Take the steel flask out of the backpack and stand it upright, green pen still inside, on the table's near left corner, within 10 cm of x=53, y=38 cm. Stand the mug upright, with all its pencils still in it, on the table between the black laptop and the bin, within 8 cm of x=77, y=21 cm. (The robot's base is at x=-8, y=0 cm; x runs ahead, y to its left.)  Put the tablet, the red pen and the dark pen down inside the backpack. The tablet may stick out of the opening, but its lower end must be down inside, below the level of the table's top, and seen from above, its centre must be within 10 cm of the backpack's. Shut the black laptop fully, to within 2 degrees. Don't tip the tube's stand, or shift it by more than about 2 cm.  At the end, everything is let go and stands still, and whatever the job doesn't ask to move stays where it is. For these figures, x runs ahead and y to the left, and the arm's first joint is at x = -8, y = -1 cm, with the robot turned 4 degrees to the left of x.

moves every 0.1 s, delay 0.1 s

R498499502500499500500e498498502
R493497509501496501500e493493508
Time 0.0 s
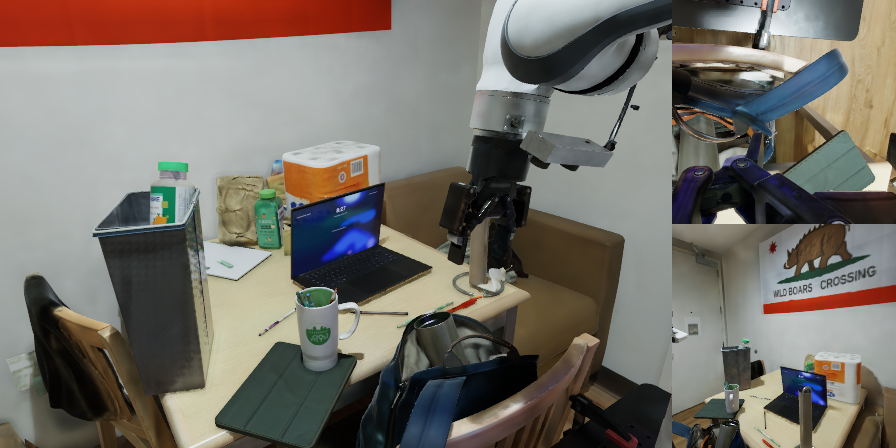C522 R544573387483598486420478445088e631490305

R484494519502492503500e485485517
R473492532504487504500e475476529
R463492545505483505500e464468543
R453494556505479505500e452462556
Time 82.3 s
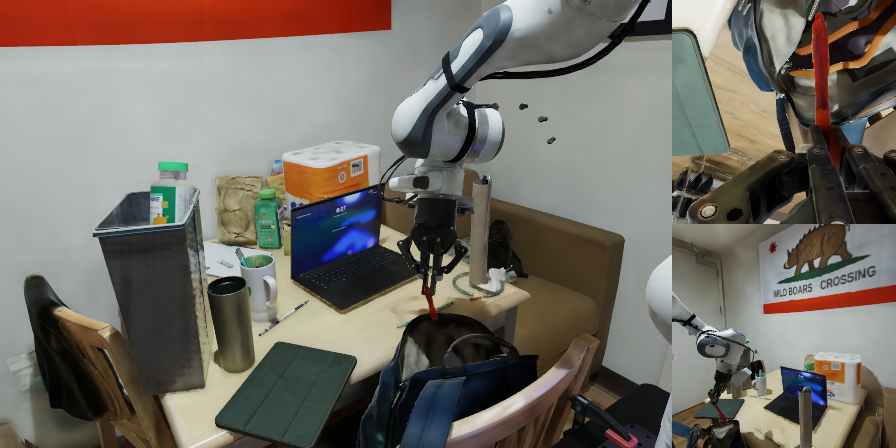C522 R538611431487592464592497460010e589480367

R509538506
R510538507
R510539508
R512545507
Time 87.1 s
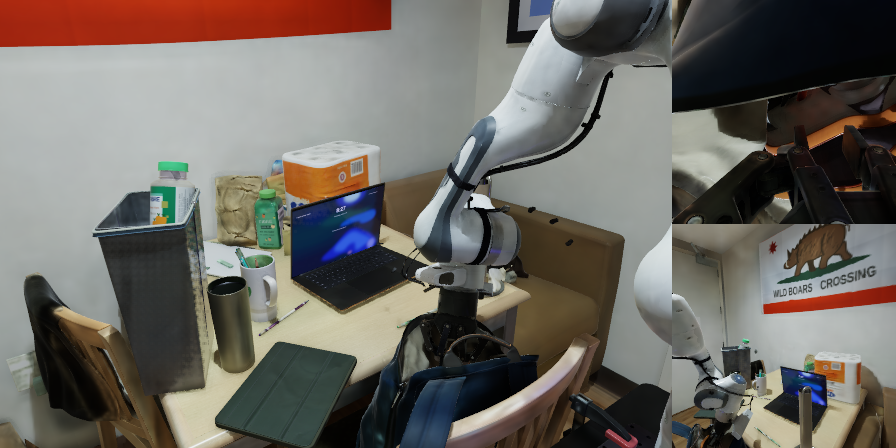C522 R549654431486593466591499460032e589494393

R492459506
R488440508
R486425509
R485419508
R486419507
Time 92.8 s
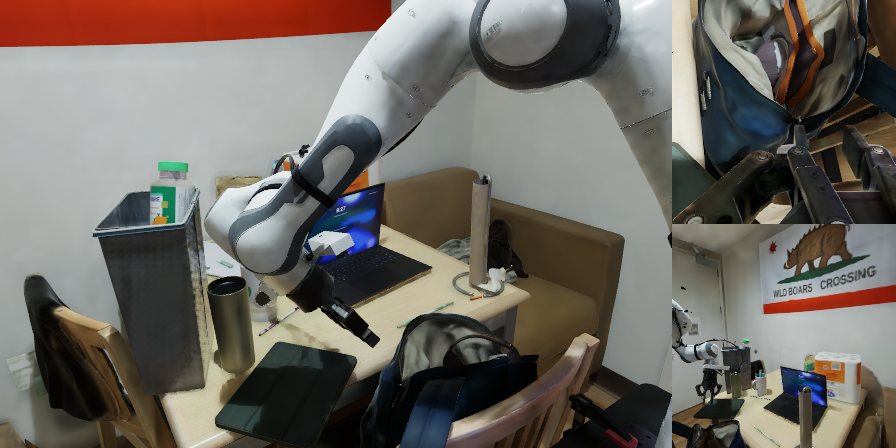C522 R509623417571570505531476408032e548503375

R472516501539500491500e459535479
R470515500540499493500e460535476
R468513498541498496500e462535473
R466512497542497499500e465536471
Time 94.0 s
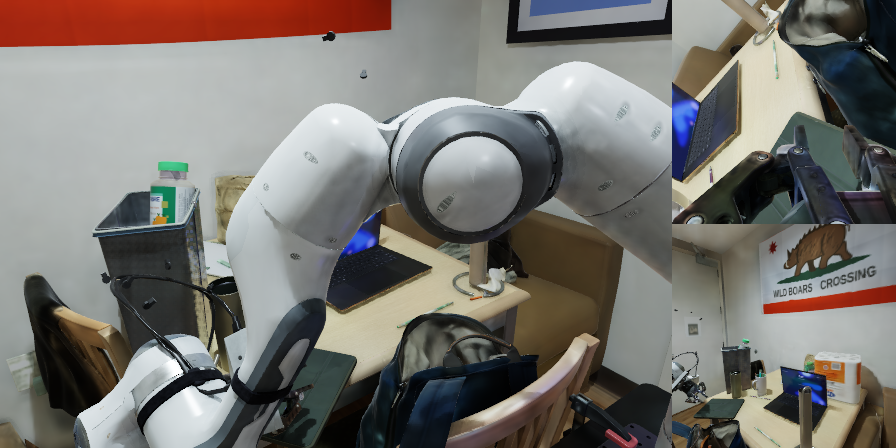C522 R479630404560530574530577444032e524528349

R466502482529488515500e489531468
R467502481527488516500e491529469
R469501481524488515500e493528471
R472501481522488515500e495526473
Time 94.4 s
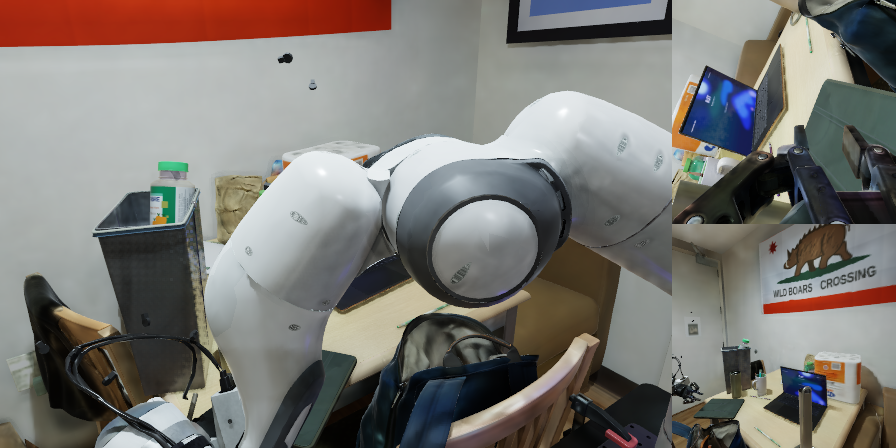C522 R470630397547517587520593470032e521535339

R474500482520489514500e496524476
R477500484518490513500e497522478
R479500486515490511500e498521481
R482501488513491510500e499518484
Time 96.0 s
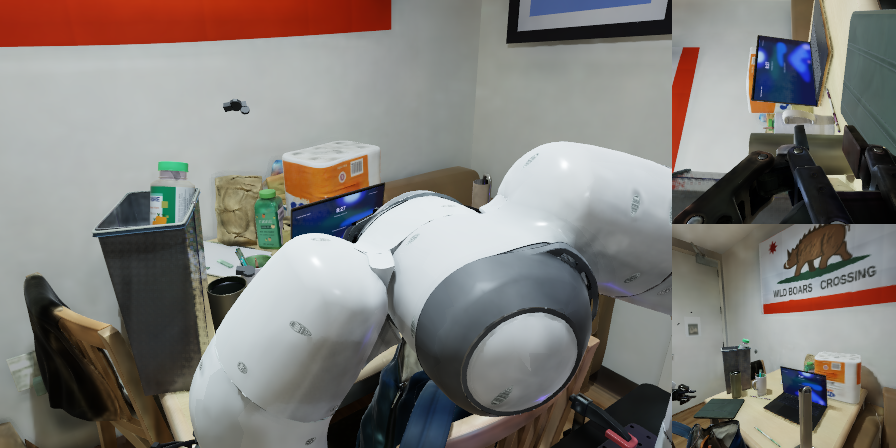C522 R459630387528501596500600499032e520544328

hold
hold
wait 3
R500514500499500499520
R500530500499500499520
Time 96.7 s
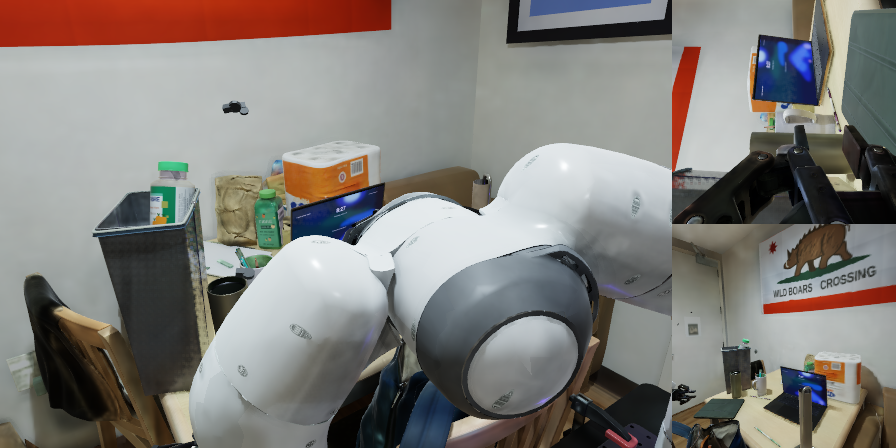C522 R459630387528500596500600500034e520546328

R500544500499500500517
R499540500499500500508
R498544500
R497547500
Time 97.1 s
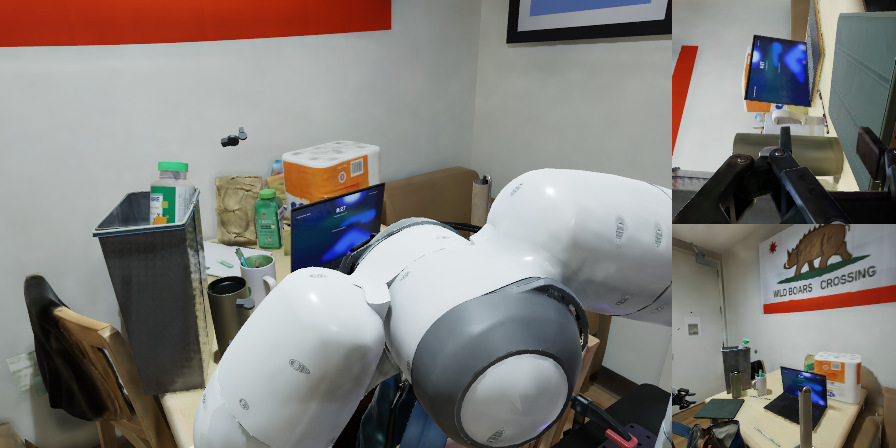C522 R460640387528500596502600500052e519554328

R496551500
R496541500
R500532514
R503522527
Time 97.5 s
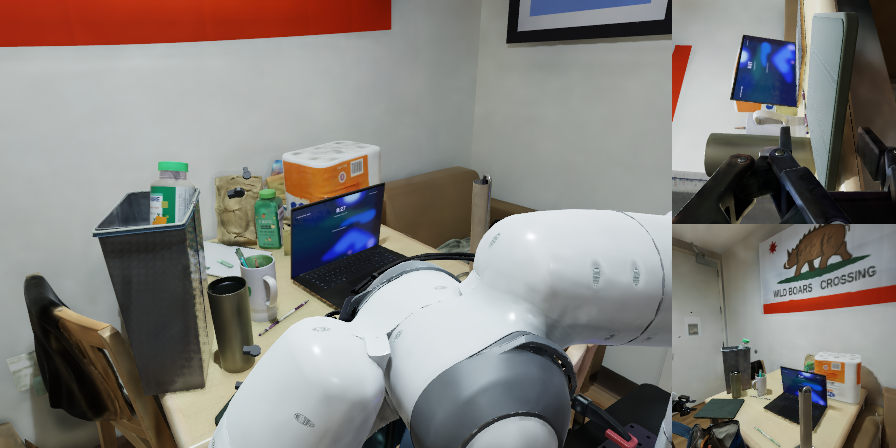C522 R460651387528499596502600500052e519563329

R505516536
R506511539498500502500
R507508535497500502500
R508506529497500501500
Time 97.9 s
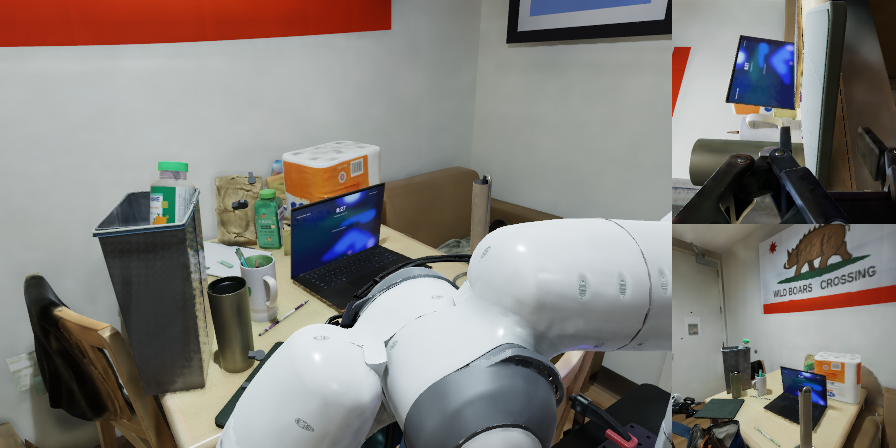C522 R461653396529498596501600502052e519566331

R508505522497499501500
R507503517497499501500
R506502513497499501500
R506501512497499501500
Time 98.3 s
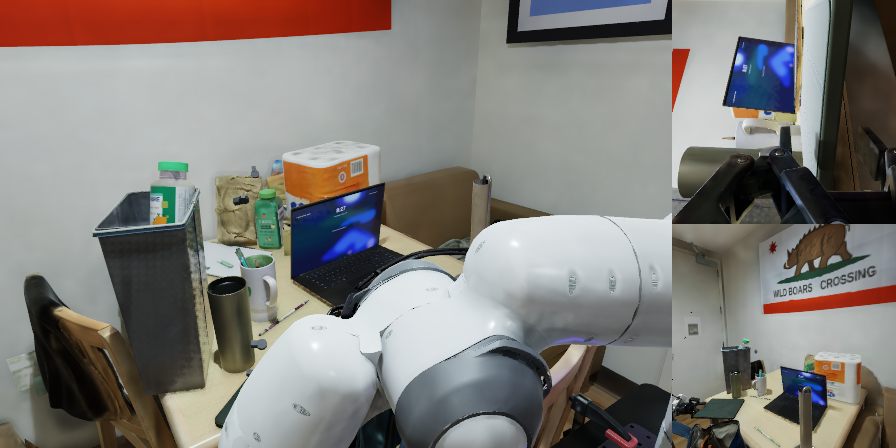C522 R463654403530497596501600502052e519566334

R505500511496499502500
R505500512496499502500
R506500512496499502500
R505501510496499501500
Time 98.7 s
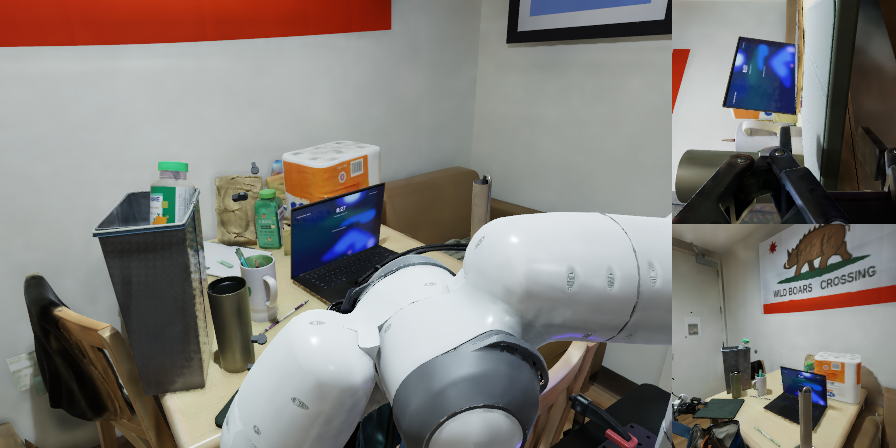C522 R464653405530497596501600502052e519565335

R505501507496499501500
R504502504496499501500
R503502503496498501500
R503502502496498501500
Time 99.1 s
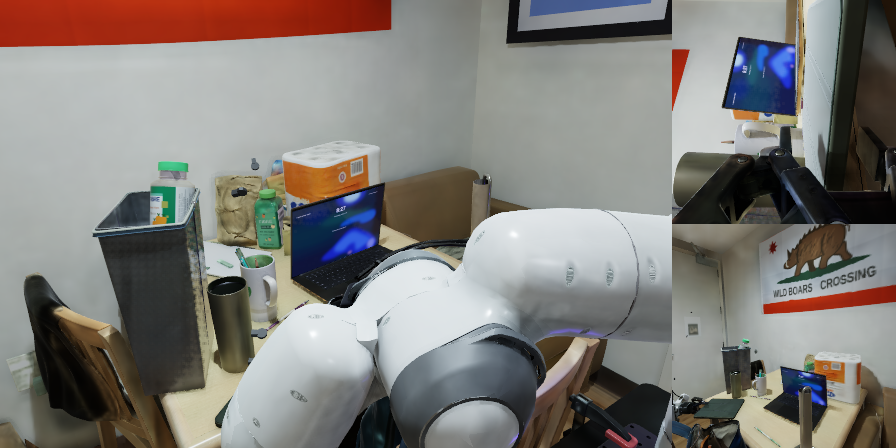C522 R464653406529498596501600502052e519563336

R503502502497499501500
R504501502497499501500
R505501502
R505502501
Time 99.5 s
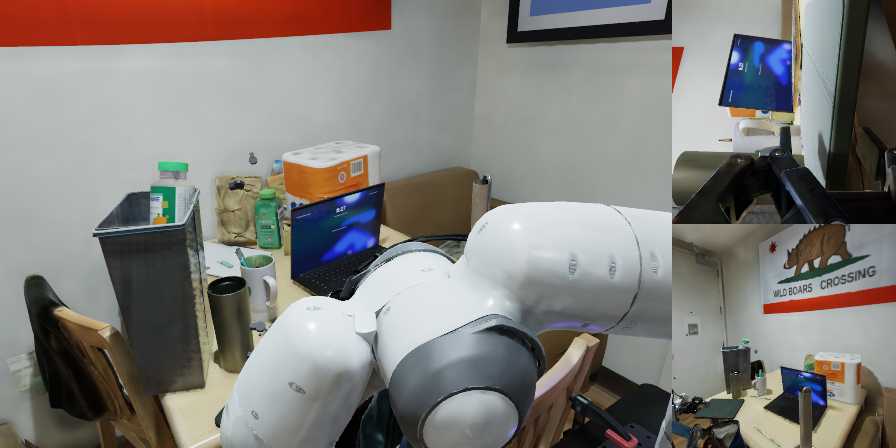C522 R464653407528500596500600500052e518561336

R504502500
R502502499
R500502498
R499502499
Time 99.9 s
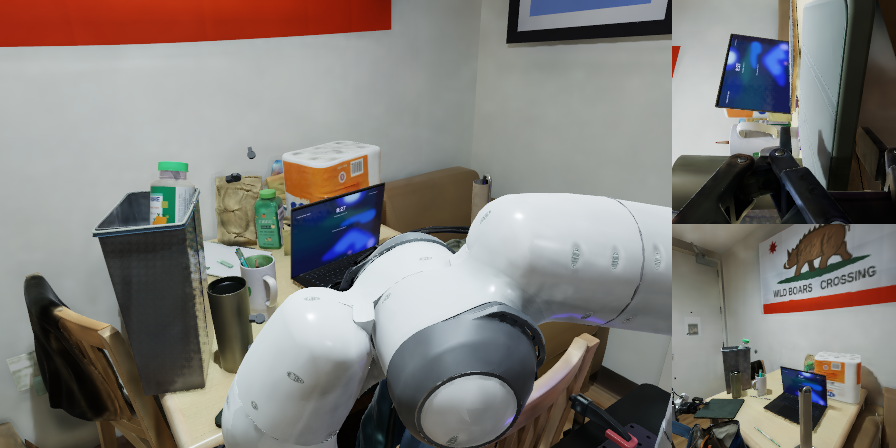C522 R465654407528501596500600499052e518559337

hold
hold
hold
hold
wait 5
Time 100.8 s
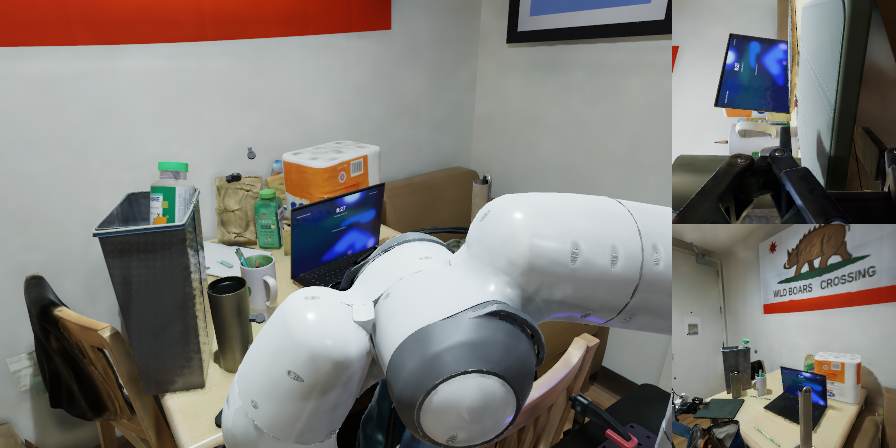C522 R465654407528501596500600499052e518559337

hold
hold
R501501500501501499460
R501501500501501499460
R501500500501501499460
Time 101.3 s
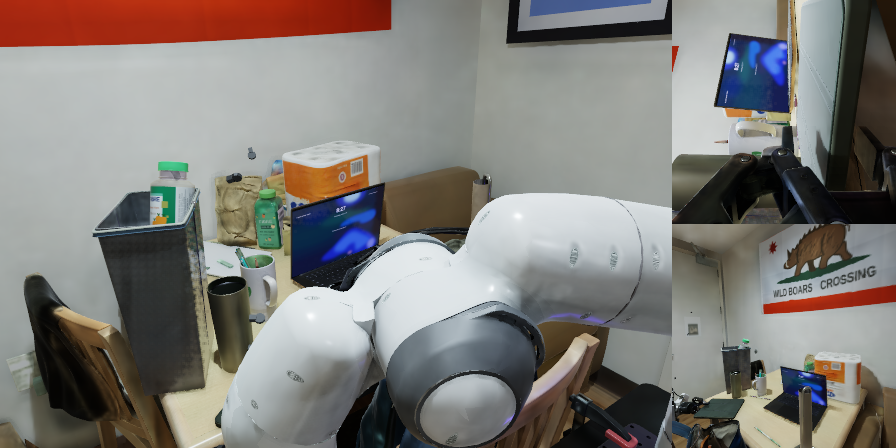C522 R465654407528501596499600499039e518560337

R501499499500501499461
R500499499500501499471
R500498499500500499481
R500499499500500500487
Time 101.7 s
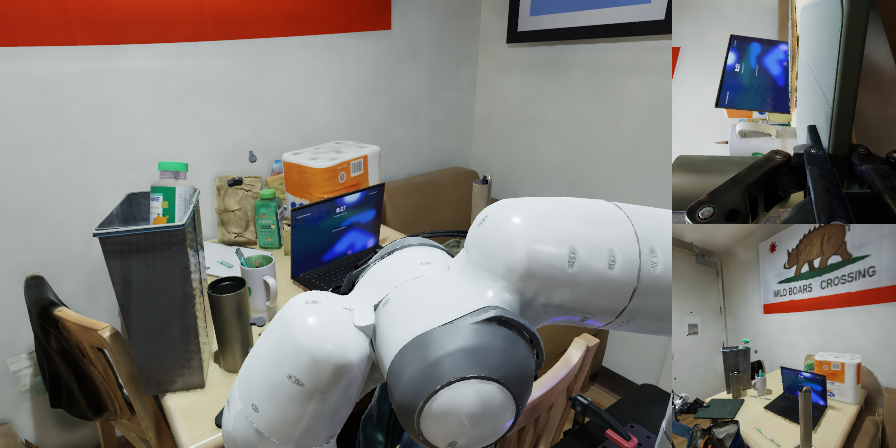C522 R465654407528501596500600499013e518560337

R500499499500500500487
R500499499500500500487
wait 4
R504476498
R507453496
R512431497497499500490
R516413497494497501490
R516423500495497501490
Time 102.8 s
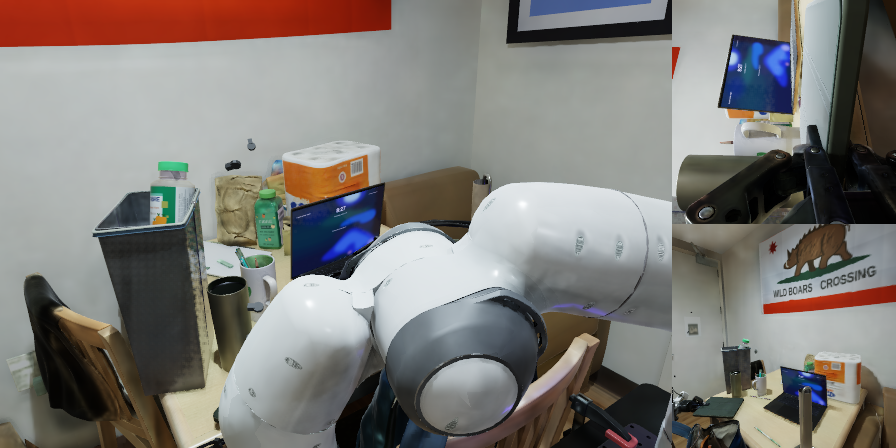C522 R464646406528503596499600497013e519551337

R523418504492495502490
R529417508488493503490
R528434509491494502490
R530426510489492503490
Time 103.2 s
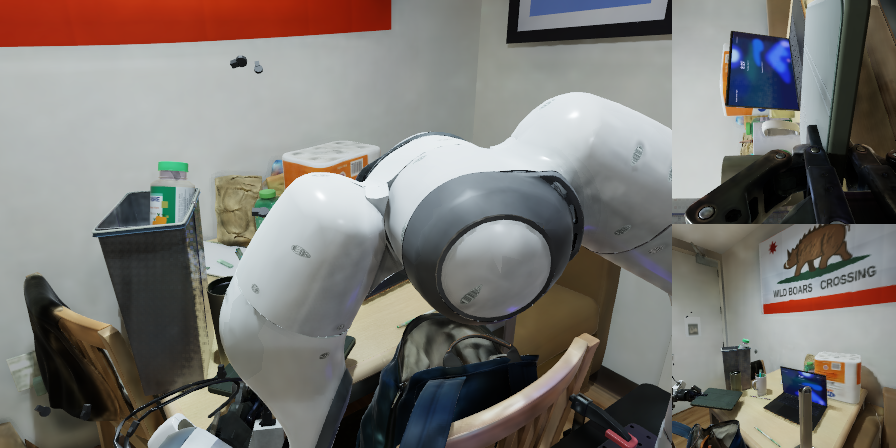C522 R466630405525515596496599486013e524528339

R530420510487490504490
R525435508490491503490
R529427508488490504490
R532421508487488504490
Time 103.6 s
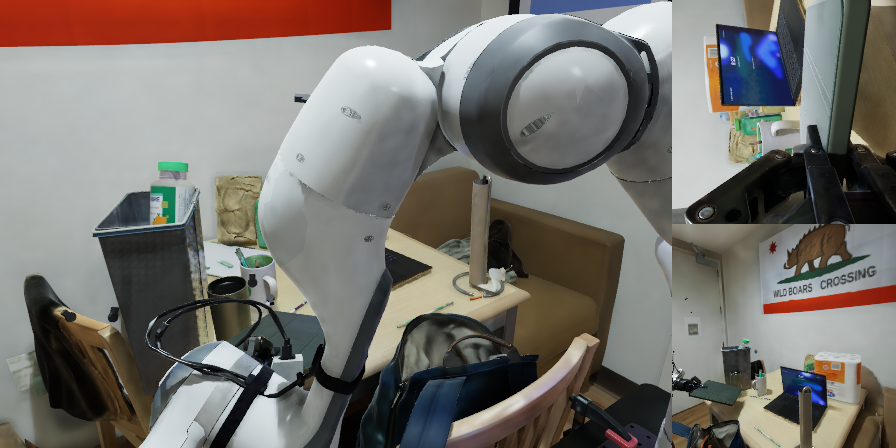C522 R471615407519528594494596473013e536506342

R527436507490490503490
R535431509488488503490
R541430511485487503490
R549431513482484503490
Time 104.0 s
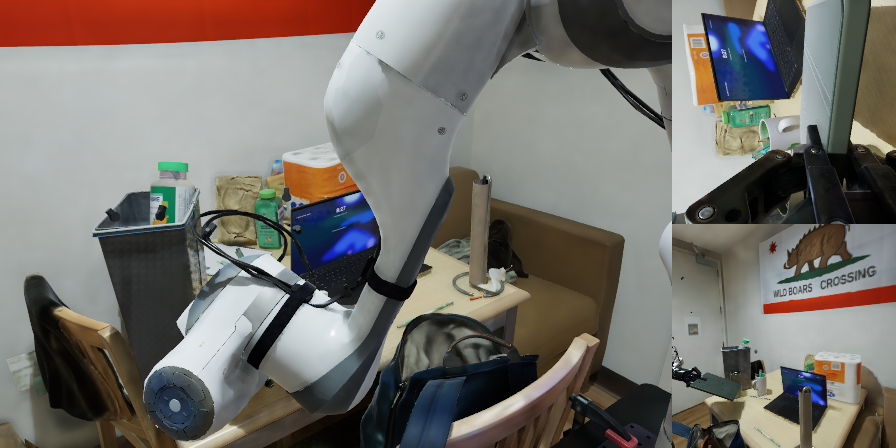C522 R476601409510542590494591458013e554490345

R543442511487487502490
R550442512487487502490
R554447511486485502490
R558449511482484502490
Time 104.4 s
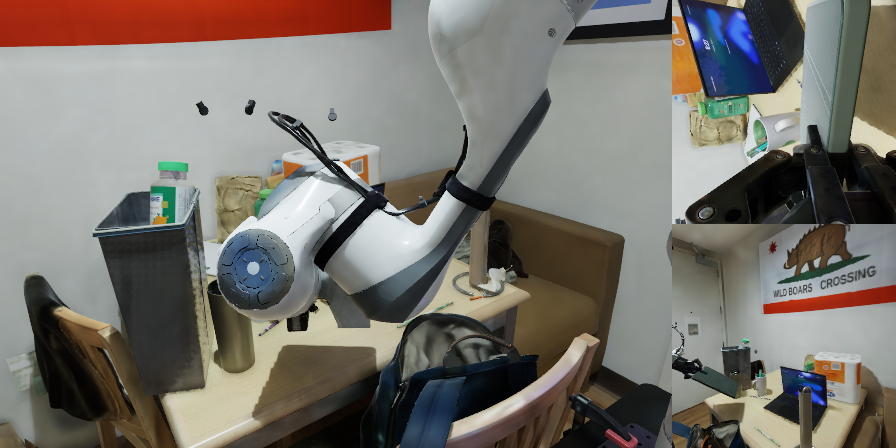C522 R486589413501557582500582443013e579478346

R563447513480483502490
R566445511479483503490
R561448508480483504490
R555452504481483504490
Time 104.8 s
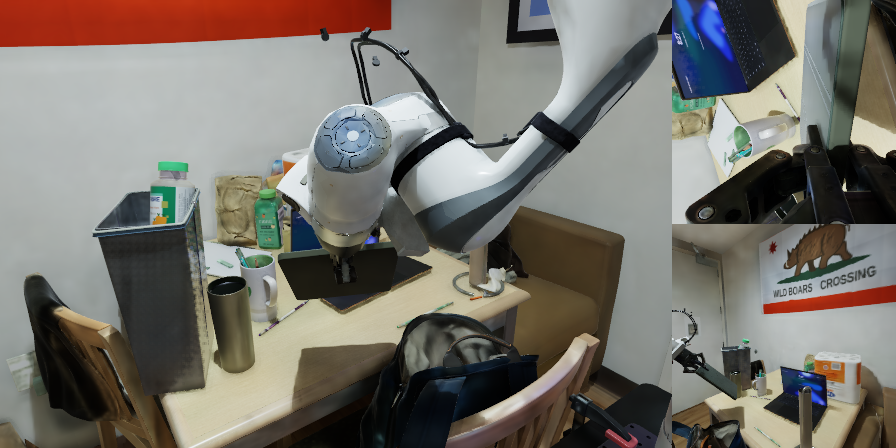C522 R502579419493574567511568427013e605476345

R542460500485486505490
R537465501485485504490
R535468502484485503490
R526473501487487504490
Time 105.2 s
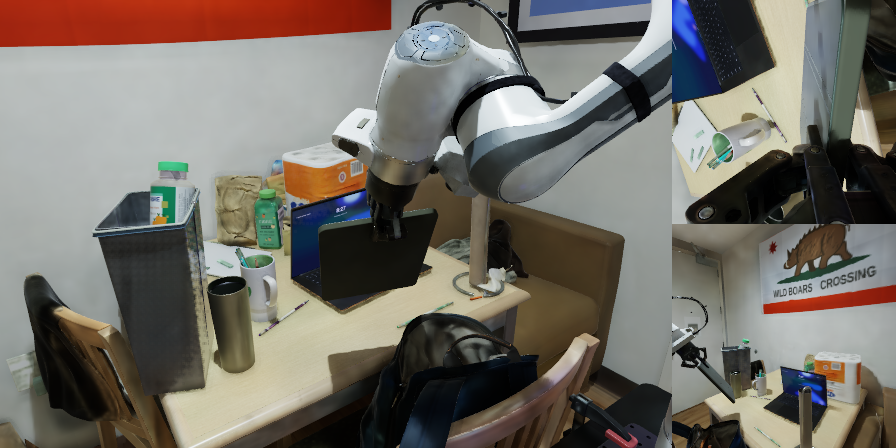C522 R516572422487584552521554418013e627480344

R529474505486487502490
R531476506484485501490
R534477509482484499490
R535476514481483498490
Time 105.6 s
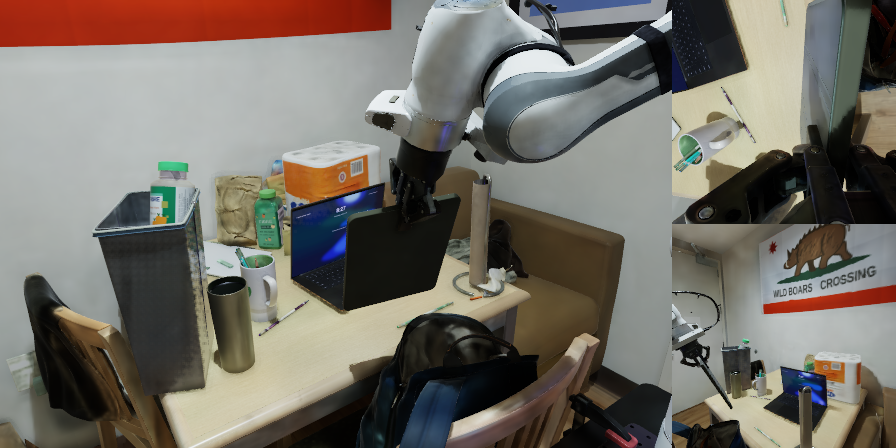C522 R527570424487592536533538414013e639485346

R534475517481483498490
R533476518480483498490
R531487518481484498490
R527496518482486498490
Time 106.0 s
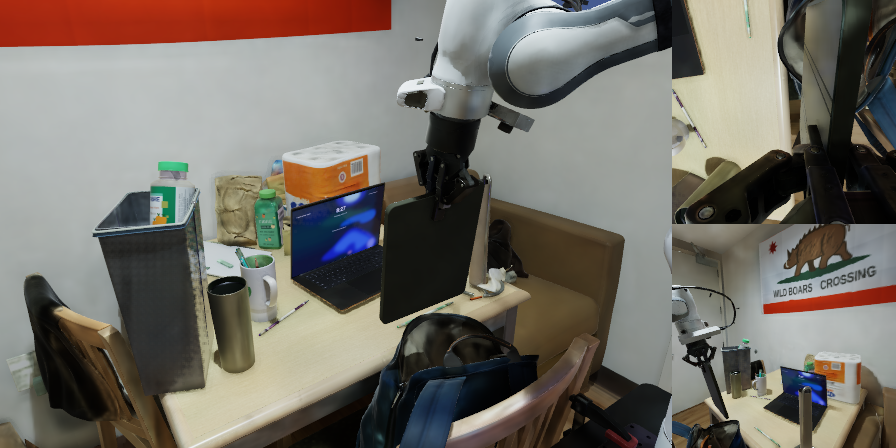C522 R541568429491599514549516415013e645489351

R518500515486489500490
R508506511491493501490
R500509508495496502490
R496510506498498502490
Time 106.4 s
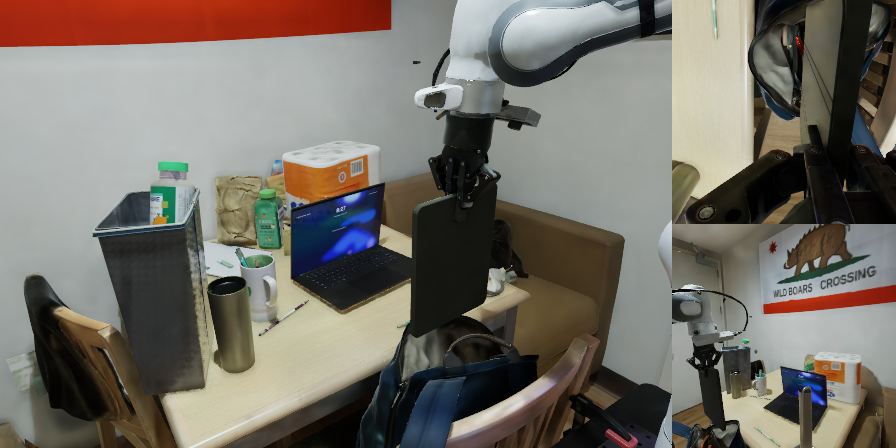C522 R548572431494600501558504419013e646491356

R494509506499499503490
R493508506499500503490
R492506506500500504490
R491505507501501505490
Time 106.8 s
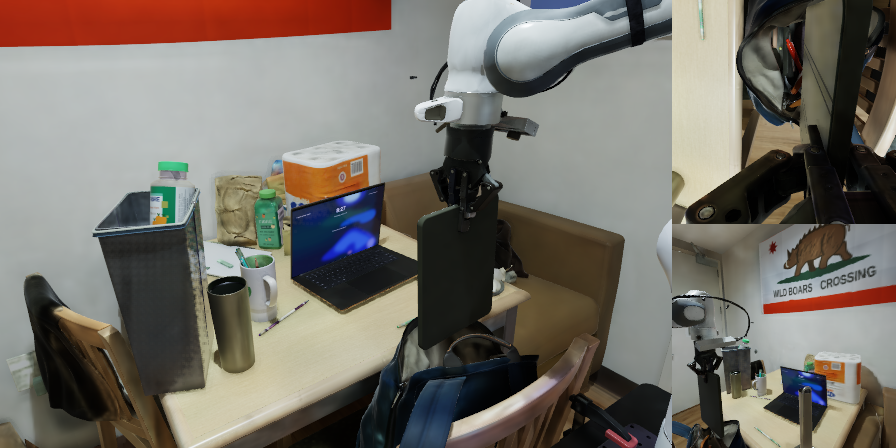C522 R550577430496600498559500420013e645490357

R491504508501501505490
R491504508501500505490
R492504508501500505490
R491501508502500505490
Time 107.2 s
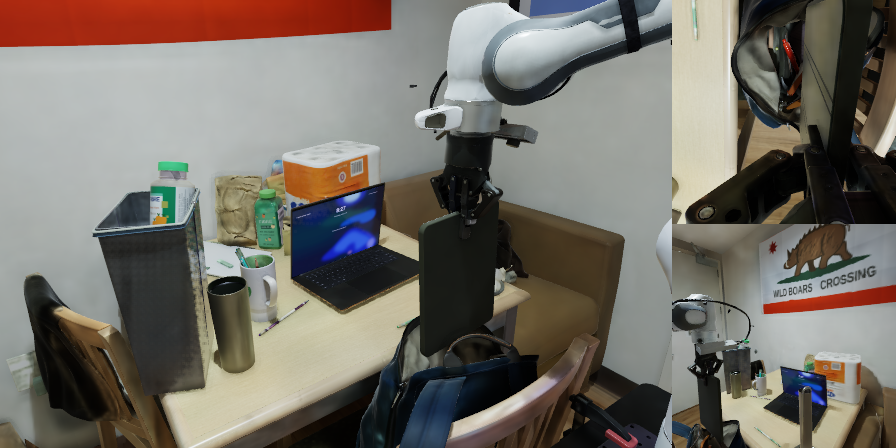C522 R550580430497600496560499420013e644490358

R490498508502501505490
R490496508503501505490
R490495509503501505490
R490495509503501505490
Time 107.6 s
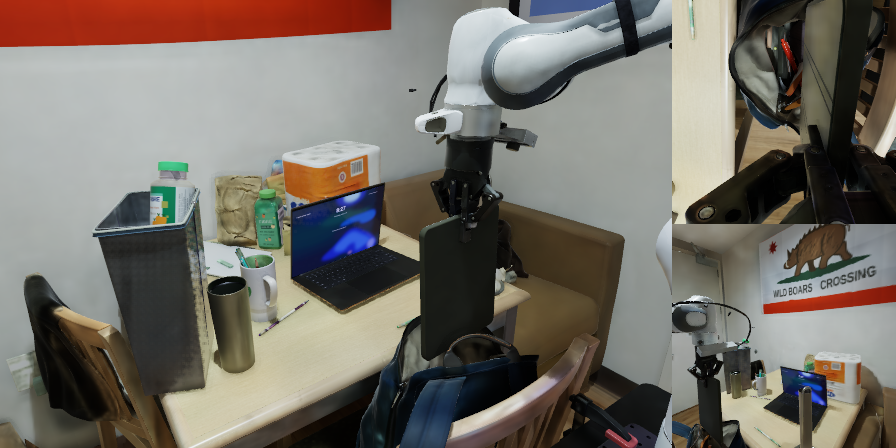C522 R550581430497600496560499420013e644490358

R490495509503501505490
R492495507502501505490
R494496504501501503490
R497496502
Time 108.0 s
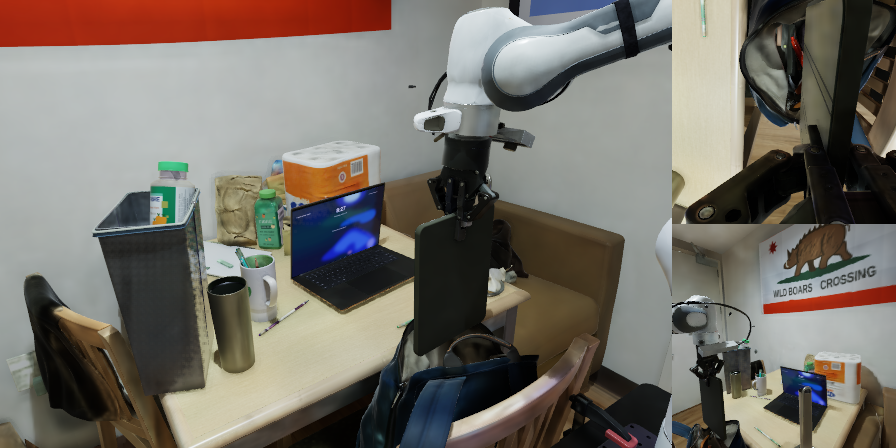C522 R548580432493600498560503420013e644490358

R498496501
R499497501
R500497500
hold
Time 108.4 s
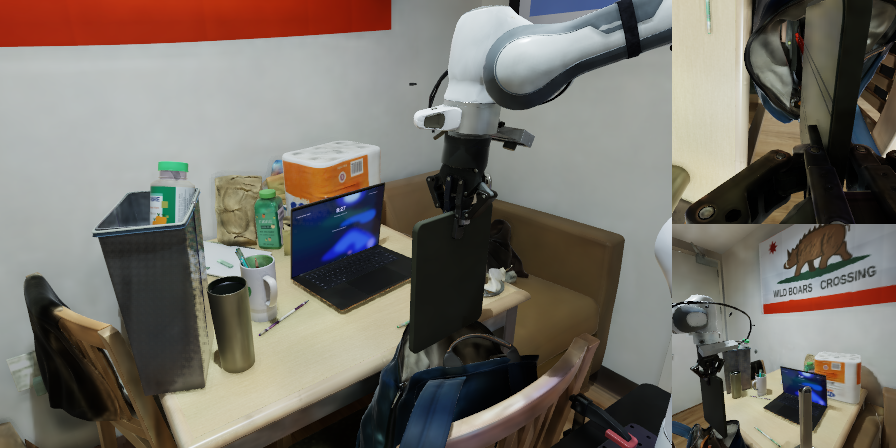C522 R547579432492600498559504420013e645491359

hold
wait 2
R501513499
R501525499
R500538499
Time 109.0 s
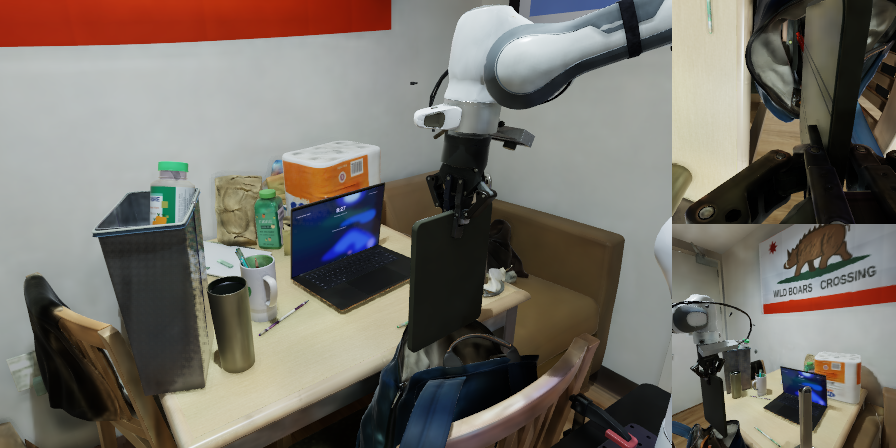C522 R548580433492600498559503420013e645491360

R499548498
R498552498
R499553499
R499553500
